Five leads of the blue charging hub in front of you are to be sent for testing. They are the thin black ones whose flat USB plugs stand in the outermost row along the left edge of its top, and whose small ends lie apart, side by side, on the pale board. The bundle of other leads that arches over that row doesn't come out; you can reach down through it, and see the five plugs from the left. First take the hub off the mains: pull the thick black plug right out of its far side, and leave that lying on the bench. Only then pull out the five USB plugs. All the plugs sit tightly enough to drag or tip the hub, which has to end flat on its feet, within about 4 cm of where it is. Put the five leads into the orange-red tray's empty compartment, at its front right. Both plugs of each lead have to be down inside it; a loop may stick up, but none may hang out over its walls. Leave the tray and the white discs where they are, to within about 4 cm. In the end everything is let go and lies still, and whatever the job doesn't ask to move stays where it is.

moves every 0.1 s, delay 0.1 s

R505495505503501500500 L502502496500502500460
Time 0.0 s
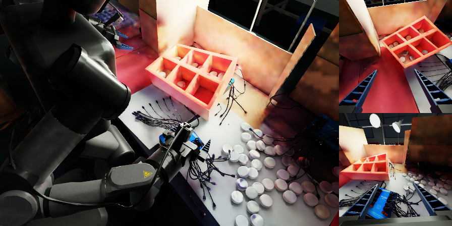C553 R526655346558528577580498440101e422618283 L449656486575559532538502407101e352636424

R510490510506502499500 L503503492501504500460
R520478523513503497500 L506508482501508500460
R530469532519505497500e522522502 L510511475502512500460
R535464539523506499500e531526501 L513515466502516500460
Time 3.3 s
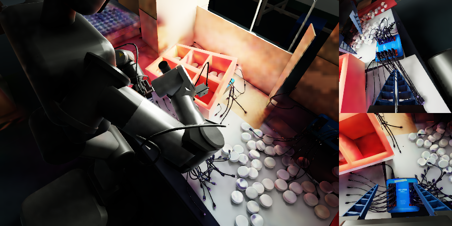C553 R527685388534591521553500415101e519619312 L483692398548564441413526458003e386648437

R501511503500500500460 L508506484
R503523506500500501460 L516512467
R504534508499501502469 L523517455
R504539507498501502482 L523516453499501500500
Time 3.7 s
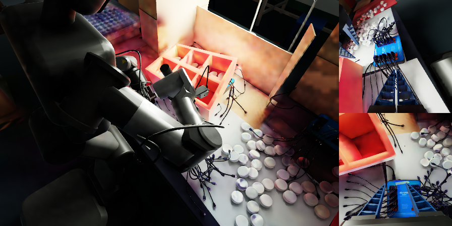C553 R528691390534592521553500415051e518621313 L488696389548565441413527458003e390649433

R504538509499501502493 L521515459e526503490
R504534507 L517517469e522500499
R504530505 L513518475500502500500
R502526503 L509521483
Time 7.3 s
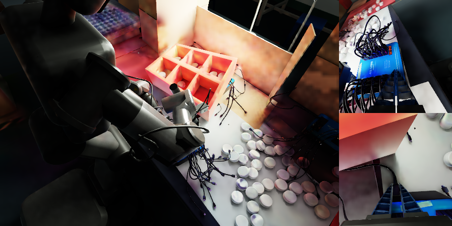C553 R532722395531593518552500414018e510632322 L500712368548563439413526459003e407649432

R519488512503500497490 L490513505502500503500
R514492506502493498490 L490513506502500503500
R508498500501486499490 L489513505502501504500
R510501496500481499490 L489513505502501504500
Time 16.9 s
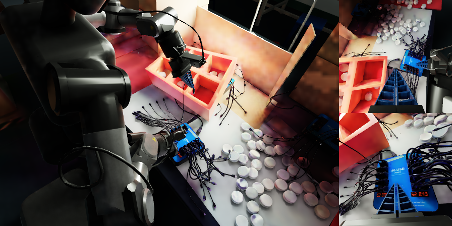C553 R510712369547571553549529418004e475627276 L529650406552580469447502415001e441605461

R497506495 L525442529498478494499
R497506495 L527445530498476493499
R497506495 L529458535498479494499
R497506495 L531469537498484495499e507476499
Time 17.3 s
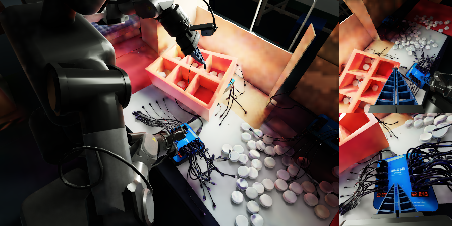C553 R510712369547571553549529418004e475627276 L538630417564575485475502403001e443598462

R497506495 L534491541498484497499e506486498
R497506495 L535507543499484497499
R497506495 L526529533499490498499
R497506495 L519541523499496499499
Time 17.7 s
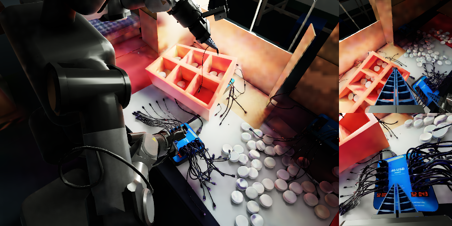C553 R510712369547571553549529418004e475627276 L553629434571570498497500400001e445595460

R497506495 L512552515
R497506495 L509554509
R497506495 L511556503
R497506495 L514556501
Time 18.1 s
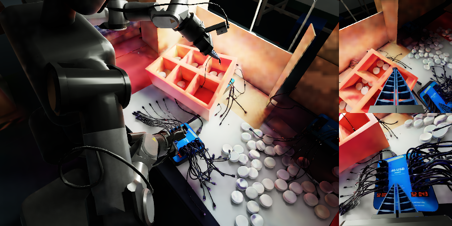C553 R510712369547571553549529418004e475627276 L558650438571570498498500400001e445604456

R497506495 L501556500
R497506495 L486556501
R497506495 L481557501
R497506495 L481555500
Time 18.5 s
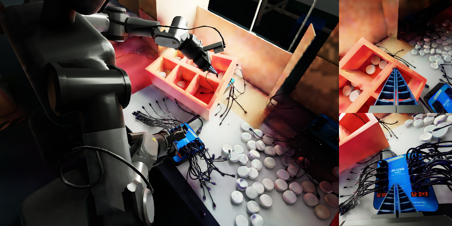C553 R510712369547571553549529418004e475627276 L557669438571570499498500400001e444613453

R497506495 L486551499
R497506495 L489548500
R497506495 L493538500
R497506495 L494532501
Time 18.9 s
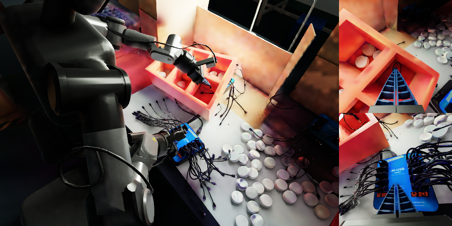C553 R510712369547571553549529418004e475627276 L552688438571570498498499400001e441621450

R497506495 L496521500
R497506495 L497514500
R497506495 L499507500
R497506495 L499503500
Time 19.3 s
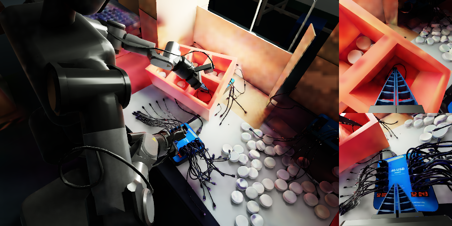C553 R510712369547571553549529418004e475627276 L551695438571570499499499400001e440624447

R497506495 L499502500
R497506495
R497506495
R497506495
R497506495
R497506495
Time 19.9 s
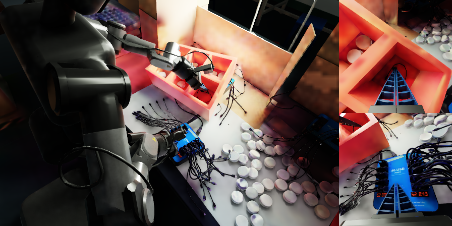C553 R510712369547571553549529418004e475627276 L551696438571570499499499400001e440624447

R497506495
R497506495
R497506495 L500499500500500500514
R497506495 L500498500500500500510
R497506495 L498489500500500500506
R497506495 L496481501
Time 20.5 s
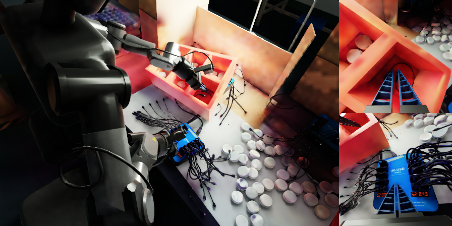C553 R510712369547571553549529418004e475627276 L550695438570571499499499400011e439623449

R497506495 L489463495
R497506495 L482450489
R497506495 L481461478502512501500
R497506495 L481480471503524504500
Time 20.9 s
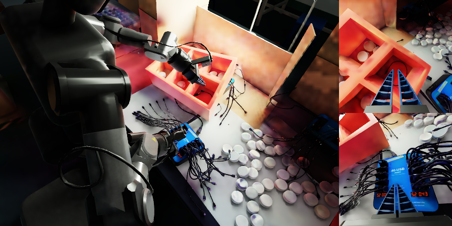C553 R510712369547571553549529418004e475627276 L545681434570571497495500400011e435621456

R497506495 L478493465503527506500
R497506495 L478495461503527505500
R497506495 L476499457503527506500
R497506495 L476500458504527506500
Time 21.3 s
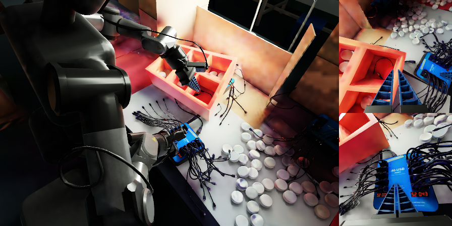C553 R510712369547571553549529418004e475627276 L534678417555578472452502412011e437615459

R497506495 L478502459503528506500e513498489
R497506495 L479505464503527506500e515501485
R497506495 L477513464502520504500
R497506495 L474521463502516503500
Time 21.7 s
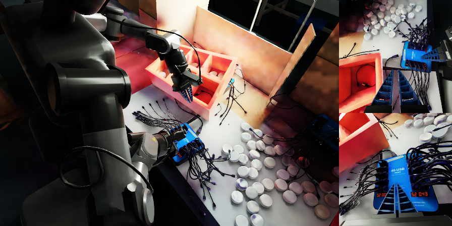C553 R510712369547571553549529418004e475627276 L525681400536583458423501436011e441614455

R497506495 L473532470502512503500
R497506495 L477537478502508502500
R497506495 L482537487502505501500
R497506495 L487533491501503501500
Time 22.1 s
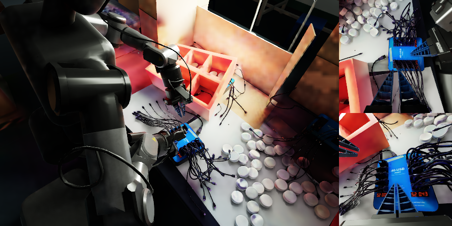C553 R510712369547571553549529418004e475627276 L516693391528585456416500446011e441619451

R497506495 L494529497
R497506495 L497527499
R497506495 L499519500
R497506495 L499512500
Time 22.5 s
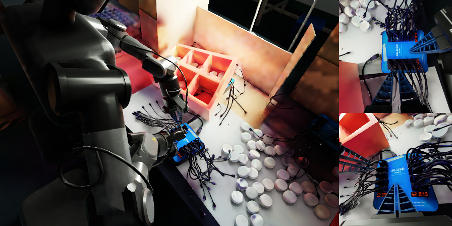C553 R510712369547571553549529418004e475627276 L513705389527586456415500448011e440624448

R497506495 L500505500
R497506495 L499502500
R497506495
R497506495
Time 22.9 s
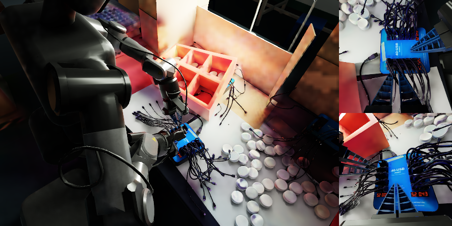C553 R510712369547571553549529418004e475627276 L513707389527586456415500448011e440625447

R497506495
R497506495
R497506495
R497506495
R497506495 L500500500500500500488
R497506495 L499500499500500500488
R497506495
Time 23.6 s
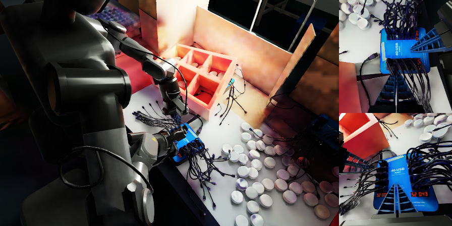C553 R510712369547571553549529418004e475627276 L513707389527586456415500448002e440625447

R497506495
R497506495 L500498499
R497506495 L501495499
R497506495 L501491498
R497506495 L502488497
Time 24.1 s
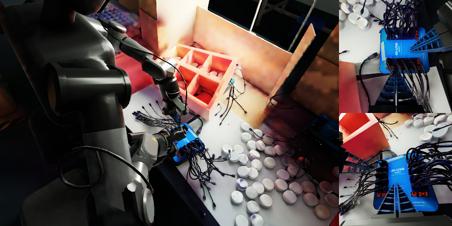C553 R510712369547571553549529418004e475627276 L513707389527586457415500447002e440624447

R497506495 L503482497
R497507494 L502479499e504487509
R498508494 L501480502e502487511
R498506495 L500482504
